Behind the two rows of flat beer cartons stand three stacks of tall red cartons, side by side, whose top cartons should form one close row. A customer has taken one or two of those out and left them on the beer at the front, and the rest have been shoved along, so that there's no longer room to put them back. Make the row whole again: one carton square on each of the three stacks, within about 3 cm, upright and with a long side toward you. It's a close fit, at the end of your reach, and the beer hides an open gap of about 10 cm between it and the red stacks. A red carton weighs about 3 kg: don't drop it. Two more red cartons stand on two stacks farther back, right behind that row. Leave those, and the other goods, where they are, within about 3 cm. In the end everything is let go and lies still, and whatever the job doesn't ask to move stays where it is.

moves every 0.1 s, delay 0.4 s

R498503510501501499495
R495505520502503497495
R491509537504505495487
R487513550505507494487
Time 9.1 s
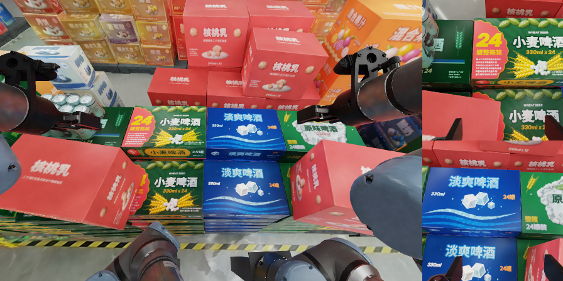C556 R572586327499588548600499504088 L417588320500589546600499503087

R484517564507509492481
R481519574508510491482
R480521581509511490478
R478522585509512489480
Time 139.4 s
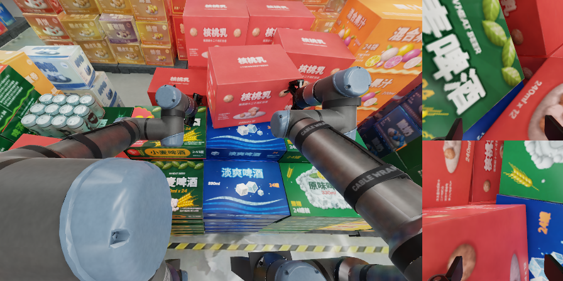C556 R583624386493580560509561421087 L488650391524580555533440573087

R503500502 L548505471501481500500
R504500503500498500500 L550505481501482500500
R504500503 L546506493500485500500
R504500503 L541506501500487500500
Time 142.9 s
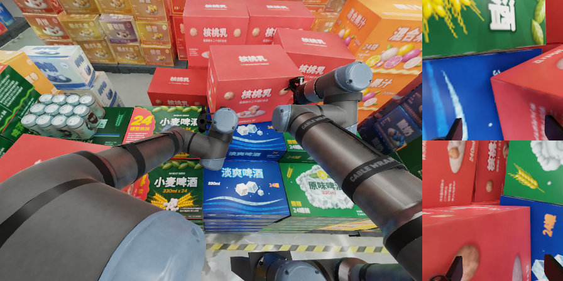C556 R584623389493580560510560421087 L515653378504580560506440580087

L503500496
L502499497
L501499498
L500499499
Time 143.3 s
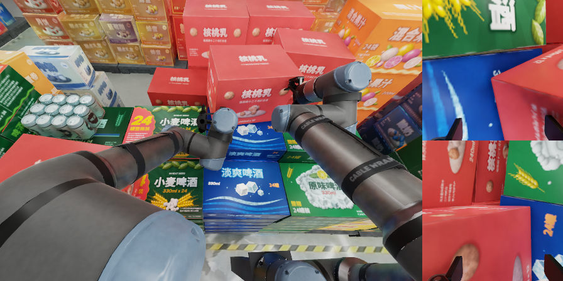C556 R584623389493580560510560421087 L515653377504580560506440580087

L500499499
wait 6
R499500501500499500500 L499500501
R499501501 L499500502
L498500503
R499501501 L497500504
R498502501 L497500504
R498502501 L497500505
R498501501 L497500504499501499500
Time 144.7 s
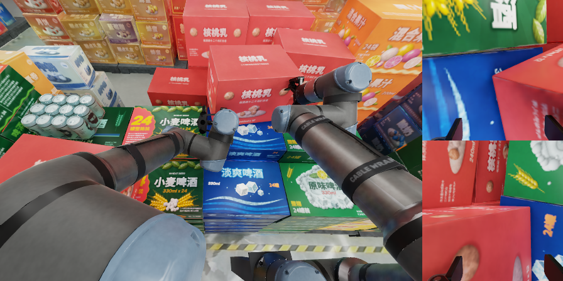C556 R584623389493580560510560421087 L515653377504580560506440579087

R498500501 L498499504
R497500501499501500500 L498499504
R500500500500500500500 L500500500500500500500
hold
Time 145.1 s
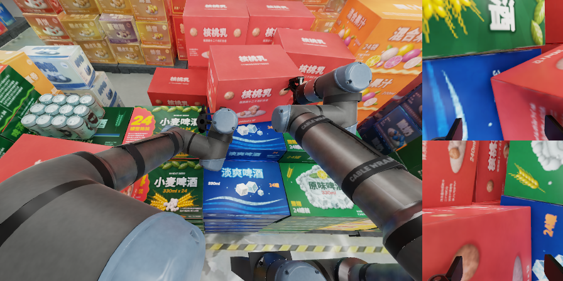C556 R584623389493580560510560421087 L514653377504580560506439579087

hold
hold
hold
hold
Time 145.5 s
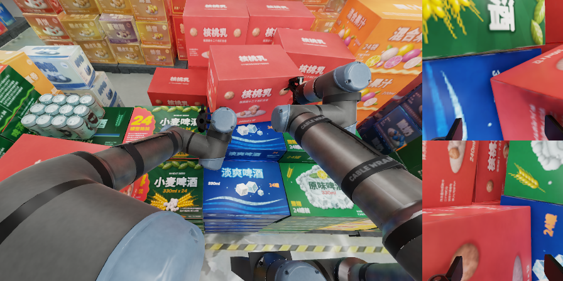C556 R584623389493580560510560421087 L514653378504580560506440580087

hold
hold
hold
R500500498 L501498495
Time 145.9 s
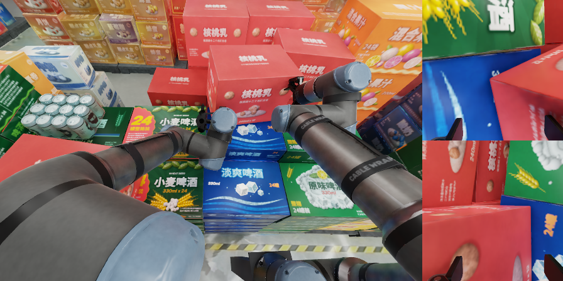C556 R584623389493580560510560421087 L514653378504580560506440579087

R500500497 L501494490
R500500494 L500488484498497498500
R500500492 L499481478498495497500
R500500490 L496473474496490494500
R500499489 L493466472495486492500
R500499490 L488459473493482489500
R500499491 L485453475492479486500
R501500493 L482447481492477484500
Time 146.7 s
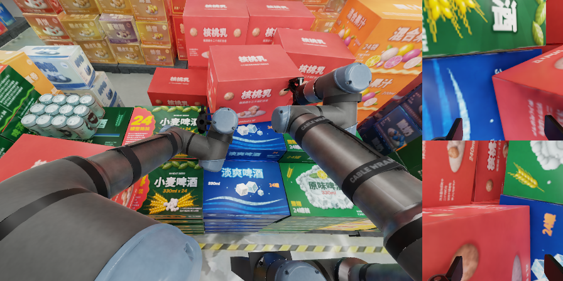C556 R584624388492580560510560421087 L514651375504580560504440580087

R501500495 L480443486492475483500
R501500497 L479439493492475482500
R501500498 L478437499493474482500
L480438508493474481500
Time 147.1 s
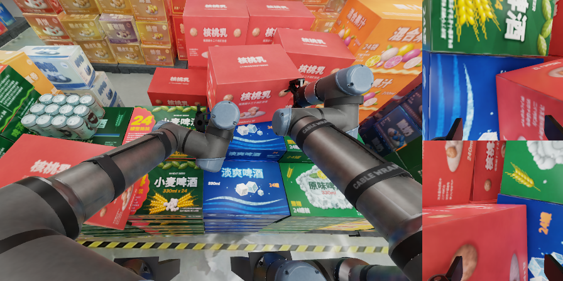C556 R584623386492580560511560421087 L512642368503583556488445583087

L482439514494474481500
L486444521495474481500
L490448526495474481500
L496456531496475482500
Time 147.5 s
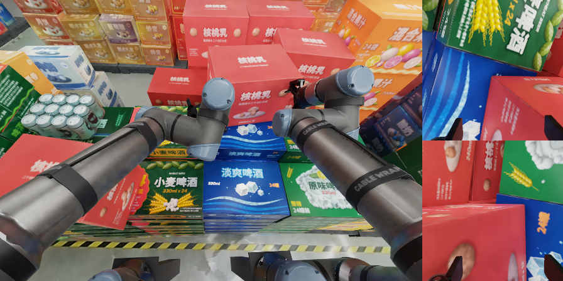C556 R584624385492580560511560421087 L507628366504586551463454581087

L501464533496477483500
L506474533497480485500
L509481531498483487500
L510488527498488491500
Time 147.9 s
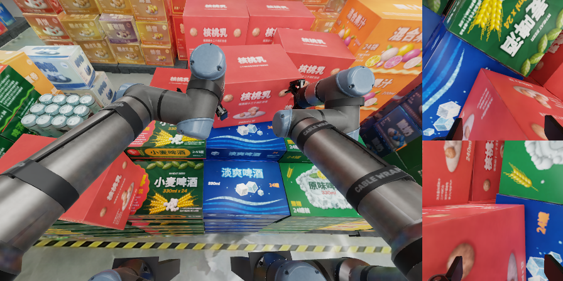C556 R584624385492580560510560421087 L504615371507587548440465572087

L510493522499492494500
L508496515499495496500
L505498510500497498500
L504499505
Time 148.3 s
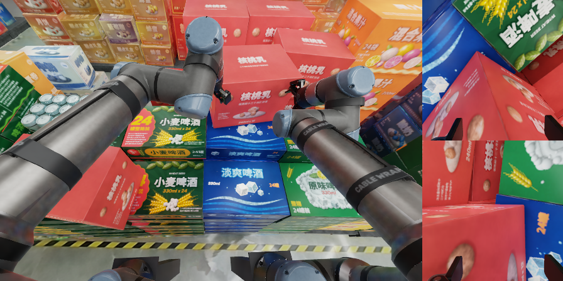C556 R584623385493580560510560421087 L505608378510588547425476561087

L502499503
hold
hold
hold
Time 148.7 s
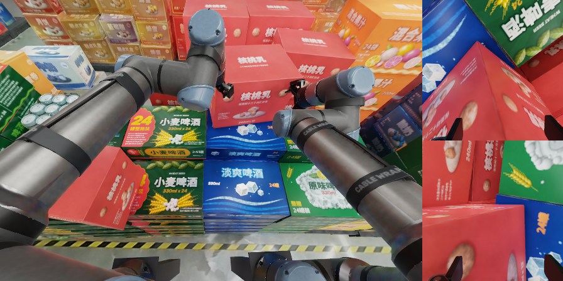C556 R584623385493580560510560421087 L507606382511588547420479557087

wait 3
L501501501
L503502503
L505503506
L507503509
L509503512
L510504514
L510504515
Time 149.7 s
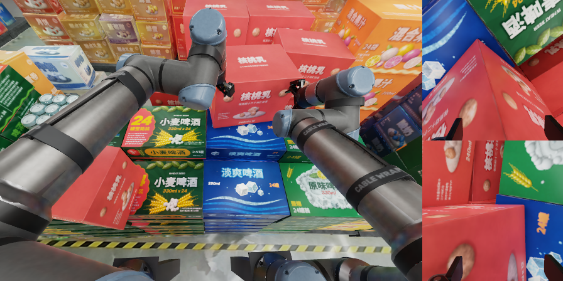C556 R584623385493580560510560421087 L507606383511587547420479556087

L510504514
L509504513
L508503511
L506502508499500500492
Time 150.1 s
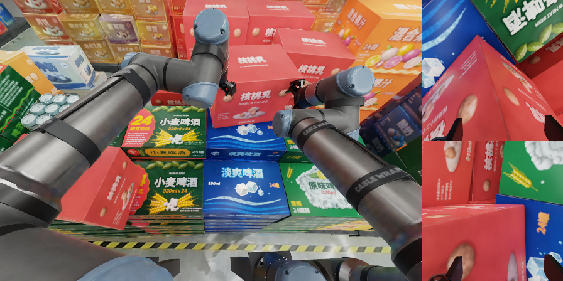C556 R584623385492580560510560421087 L509607386511587547420479556087

L504502505499500500492
L502501502499500500492
hold
L500501500500500500495
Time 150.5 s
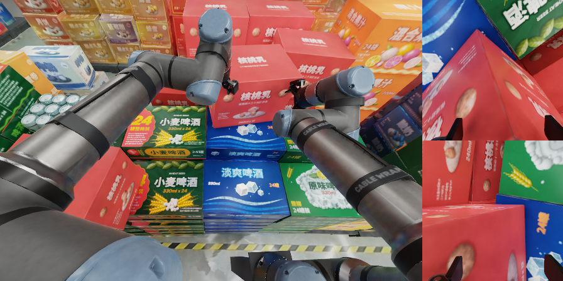C556 R584623385492580560510560421087 L511608389511587547420479556087

L500500499
hold
hold
hold
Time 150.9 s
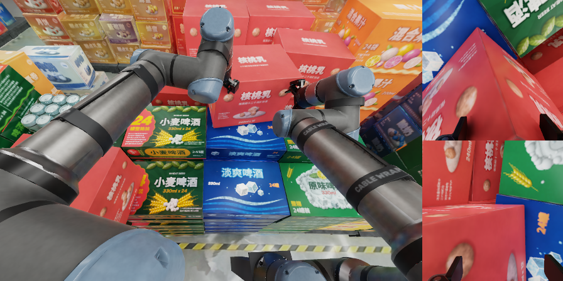C556 R584623385492580560510560421087 L512608390511588547420480556079

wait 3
L500500500500500500494
L500499500500500500494
L500499500500500500494
hold
L500500500500500500495
hold
hold
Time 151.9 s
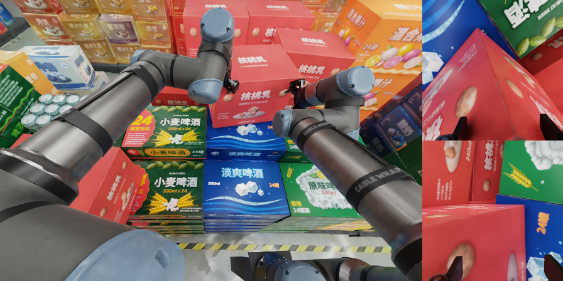C556 R584623385492580560510560421087 L512608390511588547420479556078

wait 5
L500500501500500500494
L500500501500500500494
L500500501500500500494
hold
hold
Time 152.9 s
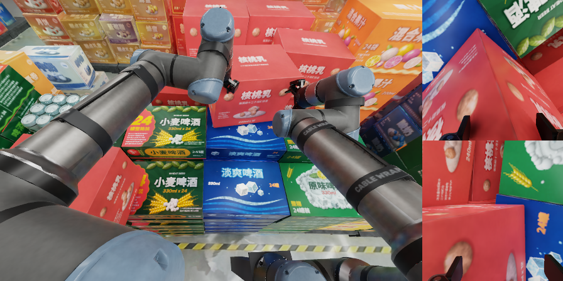C556 R584623385492580560510560421087 L512608390511588547420479556073

hold
hold
hold
hold
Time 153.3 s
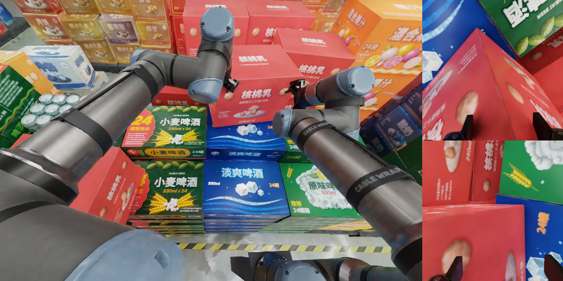C556 R584623385492580560510560421087 L512608390511587547420479556067

hold
hold
hold
L500501499500500500492
L500501499500500500492
L500501499500500500492
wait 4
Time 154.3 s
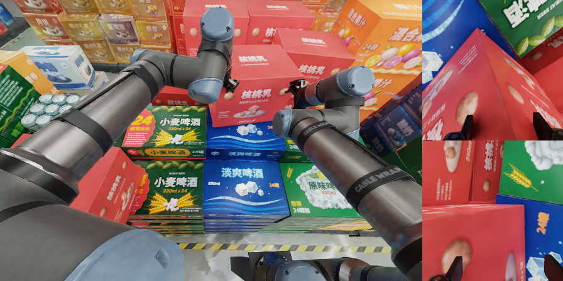C556 R584623385492580560510560421087 L512608390511588547420479556067

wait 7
L500500499500500500460
hold
hold
hold
hold
hold
hold
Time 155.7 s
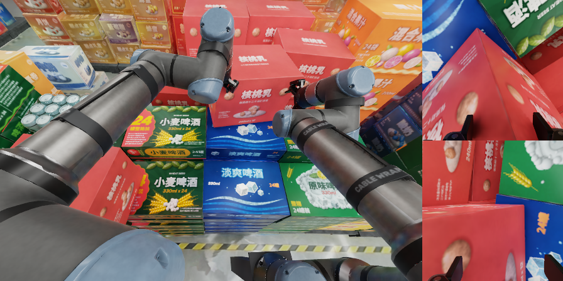C556 R584624385492580560510560421087 L512608390511588547420479556067

hold
R502501498500498500500 L501498500
R504503497500495500500 L501496500501501500490
R504503497500495500500 L502494501
R504503498500496500500 L502493501
R502502499 L503492501
R501502500 L504493501501500500460
R500501500 L503493502501500500460
R499501500500501500500 L502493502501501500460
R498501500 L501494503
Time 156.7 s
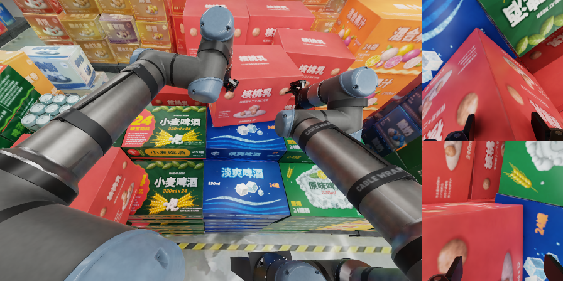C556 R585624384490580560513560421087 L512607390511587547420479557063

R497501500 L500495503
R496500501 L500495504
R496499501500501500500 L499495504501502500490
R496499501 L499495504
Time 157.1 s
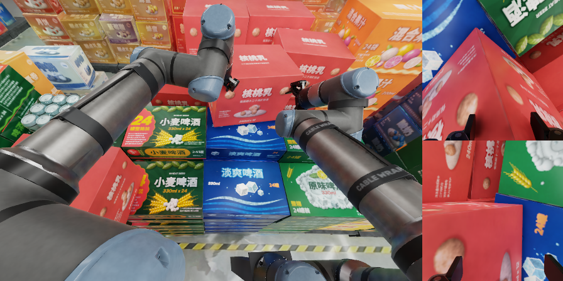C556 R585624384490580559514560421087 L512607390510588547420479557062

R496499501500502500500 L499495505
R495499501 L498495505501502501490
R494499501500503500500 L498495506
R493498501 L496495507501503501490
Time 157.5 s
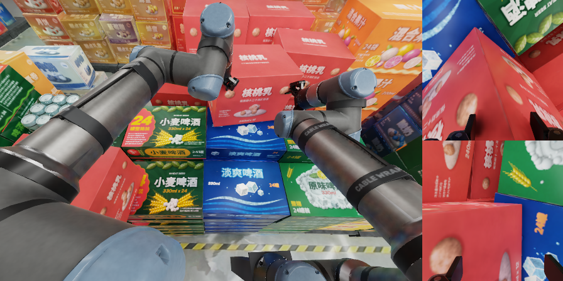C556 R584625384491580559513560421087 L512606391511588547421479557061

R492498501500503500500 L496495508501503501490
R490498501500504500500 L495494510501504501490
R489498501500504500500 L495493511501504501490
R489499501500504500500 L494493511501504500490
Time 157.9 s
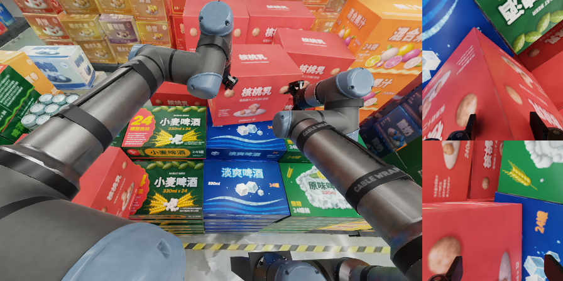C556 R583625385491580559512560421087 L511606392511588547422478558061

R489499501500504500500 L494494512501504500490
R489499502500504500500 L493494512501505500490
R488499502500504500500 L493495512501505500490
R488499502500504500500 L492495512501505500490
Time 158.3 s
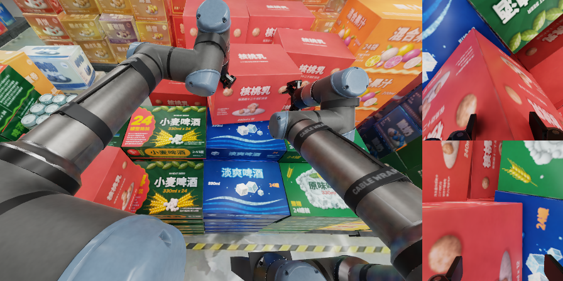C556 R581625385493580560509560421087 L510605394511588547424477561060

R488499502500504500500 L492496512501505500490
R488499502500505500500 L492496512501504500490
R489499502500505500500 L492496512501504500490
R489499502500505500500 L493496512501504500490
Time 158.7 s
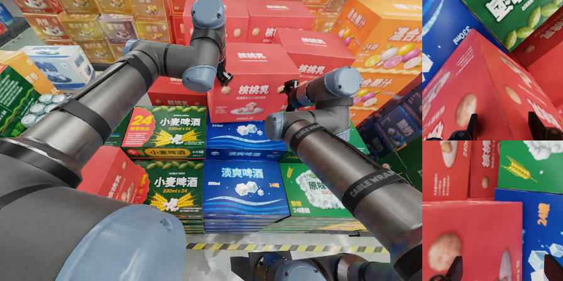C556 R578625386495580560507560420087 L508605397512588546426477563058

R489499502500504500500 L493496512501504500490
R489499502500504500500 L493497512501505499490
R489498502500504500500 L493497512500505499490
R490498502500504500500 L493497511500504499490
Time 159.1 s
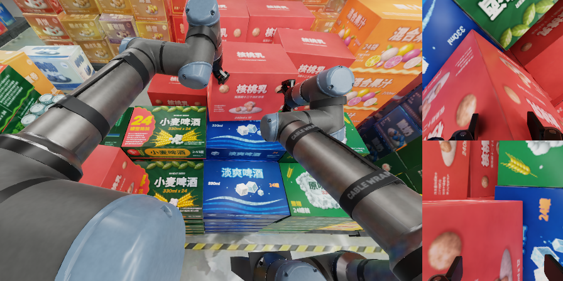C556 R576625386497580560504560420087 L506605399514588546428477566055

R491498502500503500500 L494497510500504500490
R493498502 L495498508
R494498502500502500500 L496498506
R496498502 L497500504501501499460
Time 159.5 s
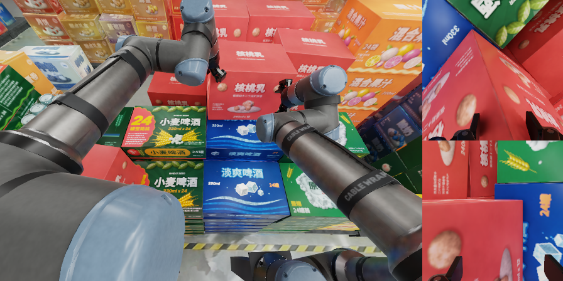C556 R573625387499580560501560420087 L504605402516588546431477568053

R497498501 L496502503501501499460
R498498501 L496504502501500498460
L495505501
L495507499500500497490
